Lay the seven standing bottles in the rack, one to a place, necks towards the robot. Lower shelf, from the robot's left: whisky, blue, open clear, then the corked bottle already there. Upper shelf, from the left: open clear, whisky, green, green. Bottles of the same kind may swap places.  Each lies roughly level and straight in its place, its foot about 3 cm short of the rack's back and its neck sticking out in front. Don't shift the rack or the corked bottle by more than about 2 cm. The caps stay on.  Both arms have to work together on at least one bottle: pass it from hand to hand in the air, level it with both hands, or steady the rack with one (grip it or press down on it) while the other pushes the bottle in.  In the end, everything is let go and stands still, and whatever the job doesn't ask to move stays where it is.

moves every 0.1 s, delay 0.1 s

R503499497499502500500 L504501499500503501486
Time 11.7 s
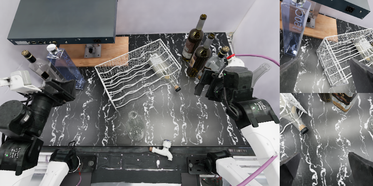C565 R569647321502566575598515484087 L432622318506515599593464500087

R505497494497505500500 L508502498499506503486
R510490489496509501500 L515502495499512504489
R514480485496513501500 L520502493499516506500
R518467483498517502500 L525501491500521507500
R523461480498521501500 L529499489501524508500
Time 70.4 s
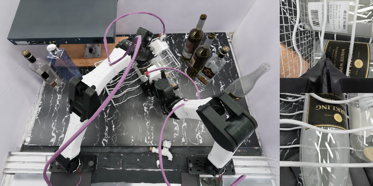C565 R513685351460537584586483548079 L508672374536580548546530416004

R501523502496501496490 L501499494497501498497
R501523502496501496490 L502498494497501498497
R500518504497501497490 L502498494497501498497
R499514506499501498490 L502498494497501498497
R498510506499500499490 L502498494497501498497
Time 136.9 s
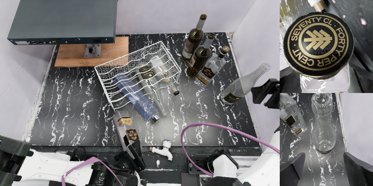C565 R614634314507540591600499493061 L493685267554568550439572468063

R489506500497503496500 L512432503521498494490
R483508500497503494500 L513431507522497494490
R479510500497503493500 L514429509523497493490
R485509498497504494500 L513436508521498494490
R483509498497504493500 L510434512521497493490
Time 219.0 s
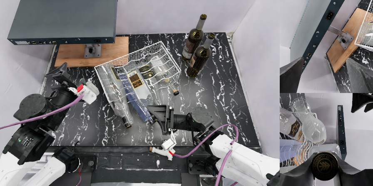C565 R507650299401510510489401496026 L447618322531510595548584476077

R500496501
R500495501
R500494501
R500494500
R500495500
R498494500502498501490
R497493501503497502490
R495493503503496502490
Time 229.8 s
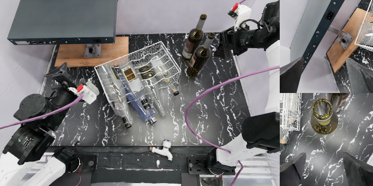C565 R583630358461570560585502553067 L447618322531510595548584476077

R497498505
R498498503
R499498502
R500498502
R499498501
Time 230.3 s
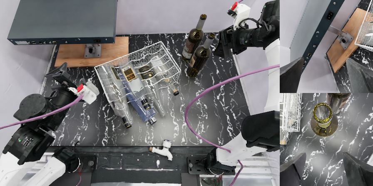C565 R582629359461569560585501553067 L447618322531510595548584476077

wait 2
R499501506
R497503510502501500500
R492509518
R487514524
R485520526
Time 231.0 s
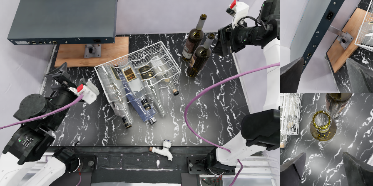C565 R579629363460567562583499555067 L447618322531510595548584476077

R488523524498503500500
R493520520498505500500
R497514516499505499500
R498511513499505499500
R499510510499504499500
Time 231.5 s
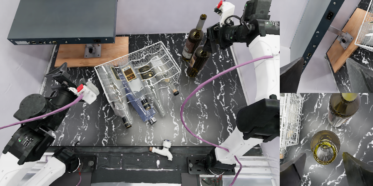C565 R574635370458567561583500556067 L447618322531510595548584476077

R499510509499504499500
R500507507499504499500
R500507506499503499500
R499508506498503499500
R499508506498503499500
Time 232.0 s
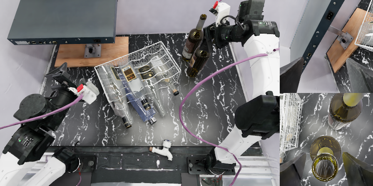C565 R573638373458568561583501556067 L447618322531510595548584476077

R500505504499503499470
R502502503500503499470
R504499502500503499478
R504500501500503499500
R504500500499503499500
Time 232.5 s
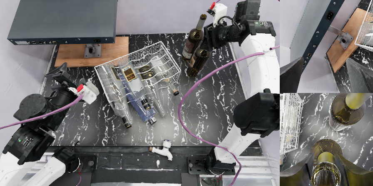C565 R572640374458568560582501557038 L447618322531510595548584476077

R504500500499503499500
R504500500499503499500
R503500500499503499488
R502501500499502500488
R501501499500501500491
hold
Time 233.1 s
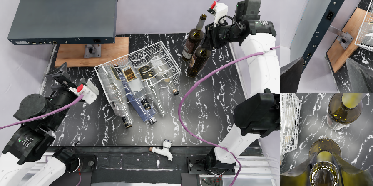C565 R572640374460568561584501555029 L447618322531510595548584476077

hold
hold
R500501499500500500472
R500501499500500500472
R500501499500500500472
hold
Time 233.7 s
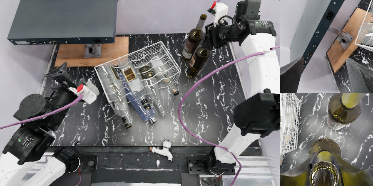C565 R572639374460568561584501554029 L447618322531510595548584476077

hold
R500501498
R500501498
R500501498
R500501498
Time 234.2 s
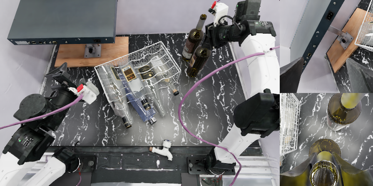C565 R572639374460568561584501554029 L447618322531510595548584476077

R500501498
R500501498
R500501498
R500501498
R500501498
R500501498
R500501498
R500501498
R500501498
R499496501501499500490
R498490504504499501490
R498487503504499501490
R498484503505499501490
R498478501505499501490
R497472500505499501490
R498460499504499501490
R498449499504499501490
R497439505508499501490
R497438509512498500490
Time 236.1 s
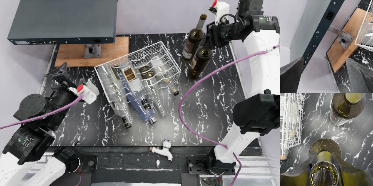C565 R572633372460571558584503555029 L447618322531510595548584476077

R496441503515494498490
R494444496517491497490
R491444487521487494490
R488439480526484492490
R484430471532481491490
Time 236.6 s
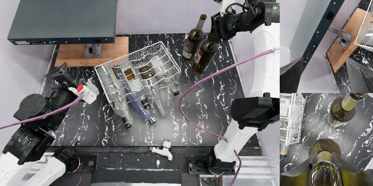C565 R573625369460571558580496560029 L447618322531510595548584476077

R484427477532484494490
R485429492531488498490
R484430496533486497490
R482440491534484495490
R480441480537481492490
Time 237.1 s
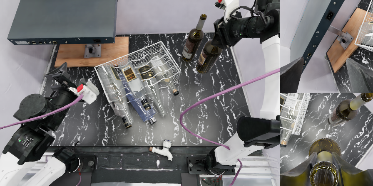C565 R570616358458567561571482568029 L447618322531510595548584476077

R477433471541479492490
R480427484540483495490
R480424489543482495490
R479430492544481494490
R478438488544480492490
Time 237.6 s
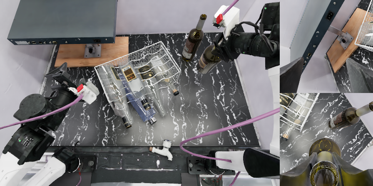C565 R565611344452558566555462574029 L447618322531510595548584476077

R476438482545479491490
R475432481549479491490
R479430493545483494490
R479430496546483494490
R478431498547482494490
